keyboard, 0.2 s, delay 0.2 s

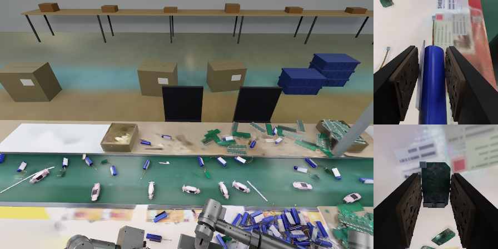R 47 842 179, 0 100 2, -97 -1 24, 24. L -113 821 177, 73 68 4, 4 2 -100, 22. Base. Camera 890, 0 66 75, 100 0 0

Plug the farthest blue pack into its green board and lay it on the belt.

R> w1 e12 x1 L> d3 r2 q4 x22
